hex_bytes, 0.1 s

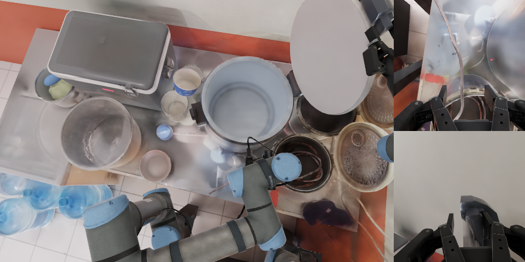R 373 489 334, -30 -3 95, 95 6 30, 48. L 189 942 44, 1 100 1, -2 -1 100, 61. Camera 1224, -8 97 22, 100 8 0

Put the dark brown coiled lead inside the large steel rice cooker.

7FB81C80580780680B6887F47FE80E8087FF7D54EA
